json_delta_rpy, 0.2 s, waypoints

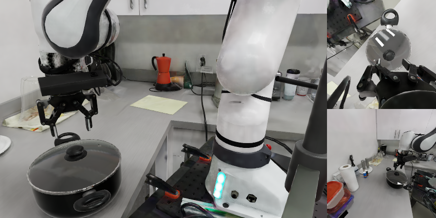R 373 198 204, 1 1 -100, 41 91 1, 76. Camera -123 498 491, 52 -76 -38, -82 -57 0

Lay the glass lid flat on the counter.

{"arm": {"position": {"x": 2.6, "y": 1.2, "z": -41.2}, "rotation": {"roll": -0.3, "pitch": 0.5, "yaw": 0.0}}}
